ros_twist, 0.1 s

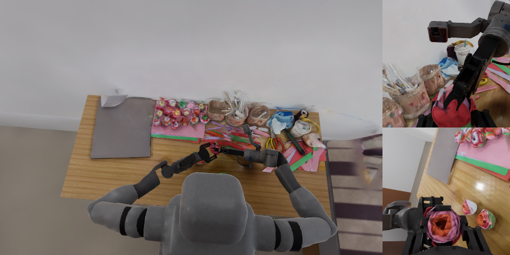R 356 -45 186, 17 94 -30, 36 -34 -87, 43. L 354 -42 186, 51 -86 -1, -85 -51 -13, 39. Camera 8 59 1328, 37 2 -93, 9 -100 1

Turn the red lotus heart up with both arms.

right_twist: {linear: {x: 0.000, y: 0.000, z: 0.001}, angular: {x: -0.39, y: -0.30, z: 0.00}}
right_gripper: {position: 0.042}
left_twist: {linear: {x: 0.000, y: -0.001, z: -0.005}, angular: {x: -0.37, y: -0.29, z: -0.01}}
left_gripper: {position: 0.037}
